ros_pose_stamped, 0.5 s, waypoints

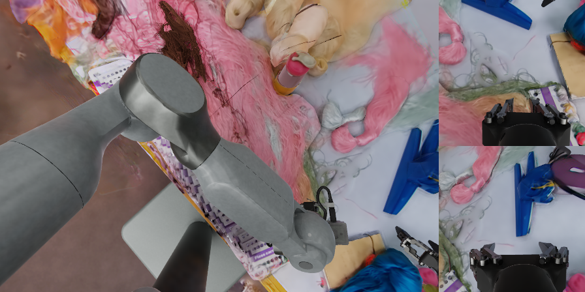R 529 -311 138, 38 17 -91, 41 -91 0, 89. L 392 -125 69, 36 -28 -89, -60 -80 1, 33. Camera 264 148 760, 8 9 -99, 74 -68 0
right_pose: {position: {x: 0.5291, y: -0.3111, z: 0.1385}, orientation: {x: -0.955, y: -0.204, z: -0.211, w: 0.044}}
right_gripper: {position: 0.0894}
left_pose: {position: {x: 0.3921, y: -0.1245, z: 0.0691}, orientation: {x: 0.923, y: -0.304, z: 0.222, w: 0.079}}
left_gripper: {position: 0.0334}

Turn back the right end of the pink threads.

right_pose: {position: {x: 0.5290, y: -0.3112, z: 0.1385}, orientation: {x: -0.955, y: -0.204, z: -0.211, w: 0.043}}
left_pose: {position: {x: 0.4077, y: -0.1335, z: 0.0327}, orientation: {x: 0.922, y: -0.306, z: 0.224, w: 0.075}}
left_gripper: {position: 0.0323}
